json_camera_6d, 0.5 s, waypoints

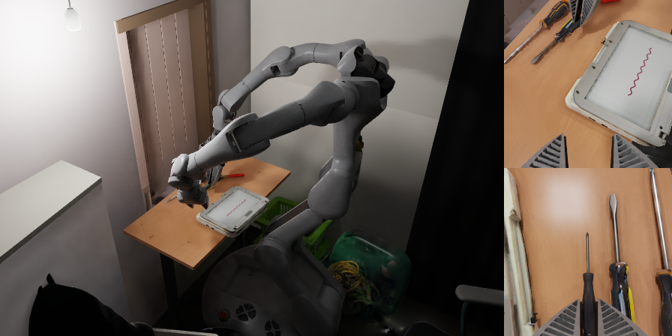R -181 64 2104, -19 87 44, -70 -44 56, 12. L -200 142 1781, 6 38 92, 99 7 -10, 42. Camera 1308, 0 -83 -56
{"right": {"position": [-0.181, 0.064, 2.104], "rotation": [-0.687, 0.203, -0.698, -0.701, -0.440, 0.561], "gripper": 0.012}, "left": {"position": [-0.200, 0.142, 1.781], "rotation": [0.103, -0.921, 0.376, 0.993, 0.071, -0.099], "gripper": 0.042}}

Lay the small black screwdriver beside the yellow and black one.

{"right": {"position": [-0.179, 0.087, 2.083], "rotation": [-0.661, 0.269, -0.700, -0.740, -0.383, 0.552], "gripper": 0.000}, "left": {"position": [-0.200, 0.142, 1.781], "rotation": [0.104, -0.920, 0.377, 0.993, 0.072, -0.099], "gripper": 0.044}}
